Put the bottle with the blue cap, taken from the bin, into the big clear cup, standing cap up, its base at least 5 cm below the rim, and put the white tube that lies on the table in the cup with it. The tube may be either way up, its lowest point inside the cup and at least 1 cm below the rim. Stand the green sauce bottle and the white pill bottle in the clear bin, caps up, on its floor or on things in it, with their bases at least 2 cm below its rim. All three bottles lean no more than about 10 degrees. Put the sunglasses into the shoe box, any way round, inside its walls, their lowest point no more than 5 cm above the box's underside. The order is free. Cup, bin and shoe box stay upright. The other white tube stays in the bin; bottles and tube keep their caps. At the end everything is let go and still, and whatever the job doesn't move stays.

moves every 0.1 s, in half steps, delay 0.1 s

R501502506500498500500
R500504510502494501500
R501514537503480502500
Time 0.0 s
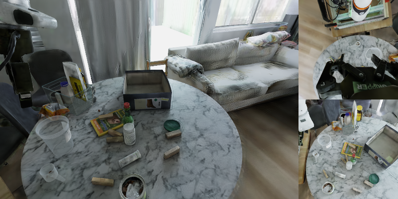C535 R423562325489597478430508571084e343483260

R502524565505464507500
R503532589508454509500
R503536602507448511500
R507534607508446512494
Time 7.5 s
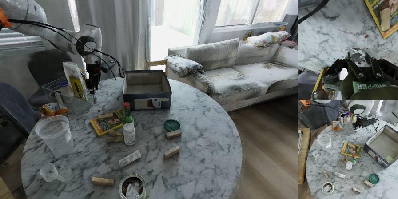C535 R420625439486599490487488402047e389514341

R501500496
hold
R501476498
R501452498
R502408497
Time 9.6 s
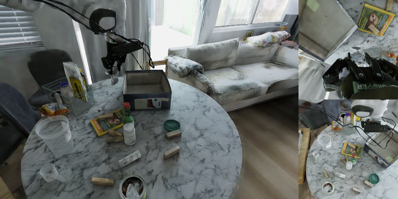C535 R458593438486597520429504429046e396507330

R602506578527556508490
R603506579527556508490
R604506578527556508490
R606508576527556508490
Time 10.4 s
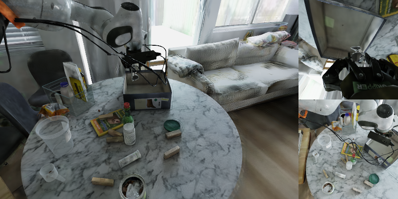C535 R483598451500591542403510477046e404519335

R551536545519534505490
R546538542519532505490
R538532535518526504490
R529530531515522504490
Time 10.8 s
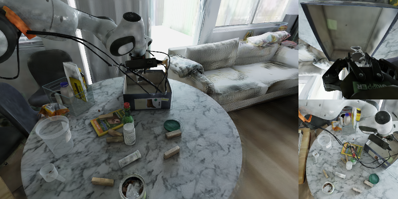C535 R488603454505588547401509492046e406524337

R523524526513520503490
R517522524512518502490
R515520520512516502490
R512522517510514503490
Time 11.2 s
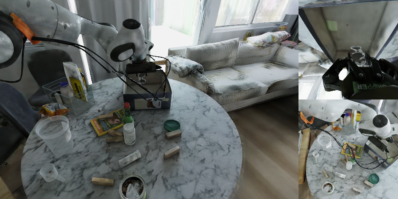C535 R490607456508586550400509501046e406526338

R512522514510514503490
R513522513509514502490
R511518512509514502490
R510512513507510501490
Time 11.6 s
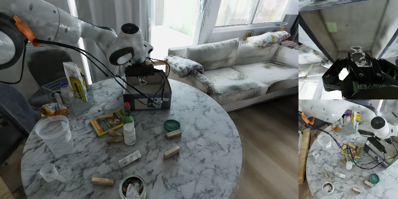C535 R490610456510585551401508506046e406527339

R508508512507506501490
R510504510507504501490
R510502510506504502490
R510502510506504502490
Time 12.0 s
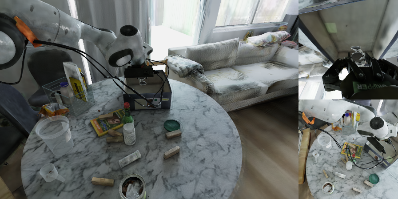C535 R490610457511585552401508508046e406527339

R510502510
R508502509
R508502509
R507500508
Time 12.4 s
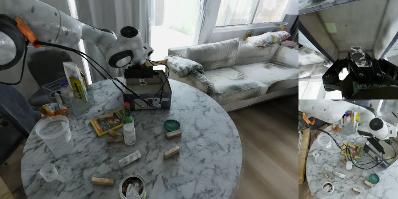C535 R491611457511584553401507510046e406527339

R505498507
R503498502
hold
hold
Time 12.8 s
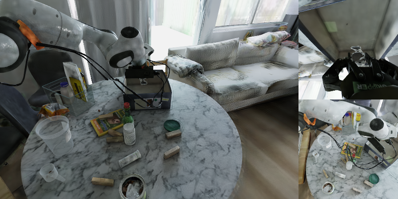C535 R492611458512584553401507510046e406529339

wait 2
R500504497
R497506498
R497536498
R496566499
R497590500
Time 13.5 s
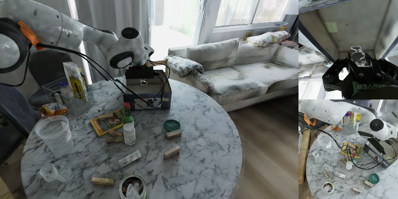C535 R492614457511584553401507510046e407530340

R500594503
R501586506
R501552508
R501522511
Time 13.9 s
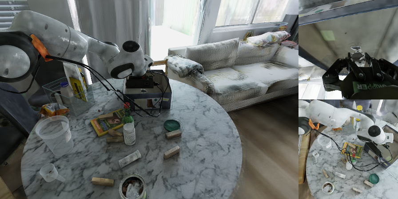C535 R492628456511585551401507510046e408535341

R501500511
R500500500500500500490
hold
hold
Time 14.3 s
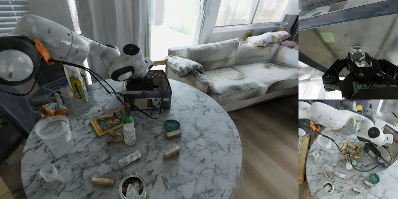C535 R492628457512585552401507511046e408537342

hold
R498500499500500500529
R498500499500500500529
R498500499500500500529
R498500499500500500522
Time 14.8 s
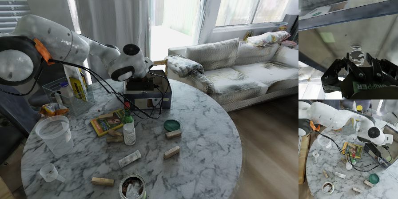C535 R492628457512585552401507511063e409537342

R498500499500500500512
hold
hold
hold
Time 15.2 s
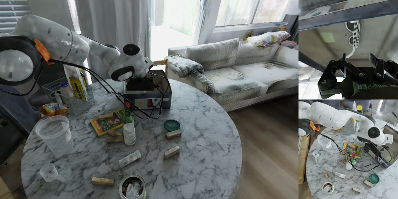C535 R492628457512585552401507511075e408537342

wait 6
R498478496
R496456492
R487414484496502502500
R476380473491506505500
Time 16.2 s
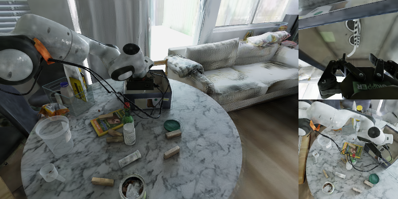C535 R493625457512584553401508511075e408534341

R449362465485510509500
R425360456480512509500
R394380454477514510495
R372402452476516511495
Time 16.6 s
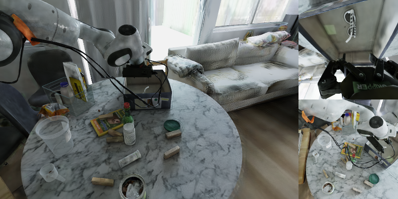C535 R486605456512586549401506514074e402522338

R369432452477516510494
R378454451478516508500
R389468453481514508500
R396476454481514508500
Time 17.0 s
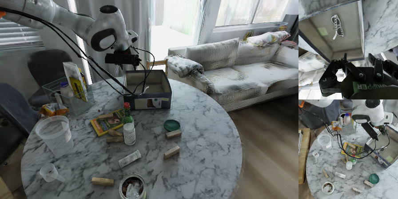C535 R468596454511590541402503519068e391510335

R400476456482514506500
R403472459482514506500
R400470462482514506500
R402468463482514506500
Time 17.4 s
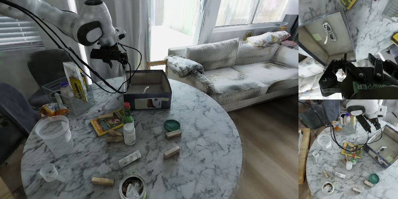C535 R453593452510593535403501523068e384503333

R403468464483514505500
R403468464483514505495
R405468465485516506495
R405468465485516506500
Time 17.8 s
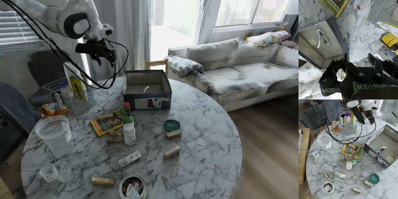C535 R438590451508595529404500527063e378498330

R408468465485516503500
R409468466485514503500
R409466466485514503500
R410466469485514503500
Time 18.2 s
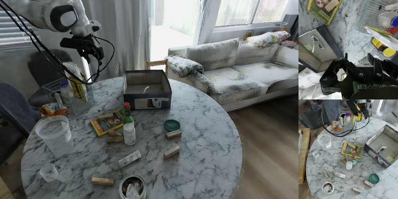C535 R423586449507597524405499531063e373495326

R412466469485516503500
R411468470485516503500
R413468472485516503500
R412468473485516503500
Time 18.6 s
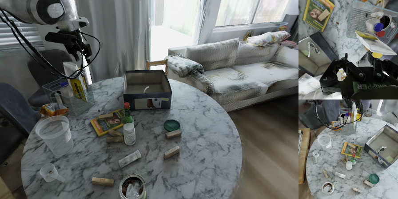C535 R409583447505598518406498535063e369492324

R412468473486514502500
R410476475486514502500
R409484476486514502500
R411490478486516502500
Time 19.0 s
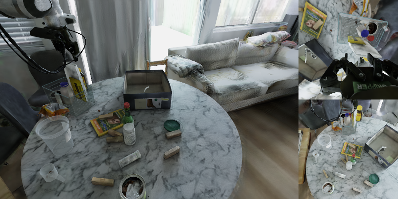C535 R394580445503599512408498539063e366491322

R422516479486516502500
R437536480486516502500
R451550481486514502500
R470544486487512500500
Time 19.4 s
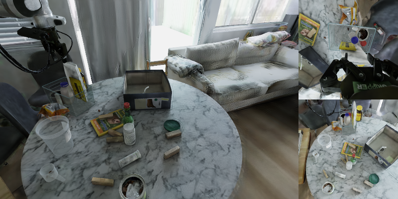C535 R382584443501600507410498543063e363491323

R483546492488512498500
R494542495491510498500
R500538497493510499500
R500534500496510499500
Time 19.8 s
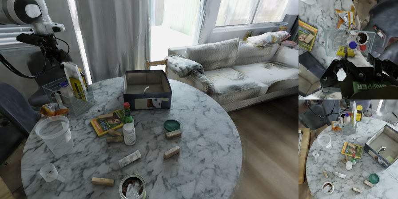C535 R379591442500600502411499545063e363492325

R500528503496510499500
R499524504497508500500
R499520504497508500500
R499520507498508499500
